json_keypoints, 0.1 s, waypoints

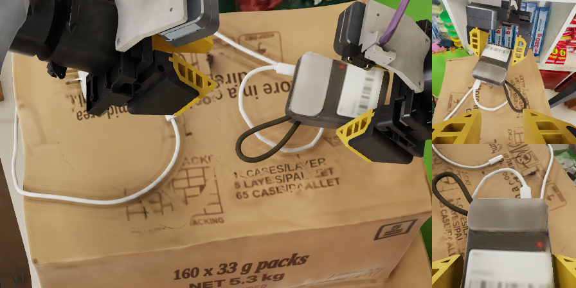R 372 -91 59, 14 74 -66, 98 -20 -1, 66. L 351 45 163, 4 -81 -58, -100 -7 3, 30. Camera -12 4 851, 39 4 -92, 1 -100 -4
{"right": {"points": [354.7, -179.4, 138.1, 329.8, -82.3, 59.6, 413.7, -99.1, 58.7]}, "left": {"points": [345.9, 143.0, 233.1, 326.1, 43.6, 164.1, 375.9, 47.2, 162.7]}}

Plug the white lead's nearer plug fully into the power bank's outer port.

{"right": {"points": [367.3, -177.7, 121.3, 374.7, -84.3, 43.2, 416.5, -98.3, 42.8]}, "left": {"points": [338.1, 155.4, 249.4, 319.8, 62.6, 171.4, 369.2, 66.7, 170.8]}}
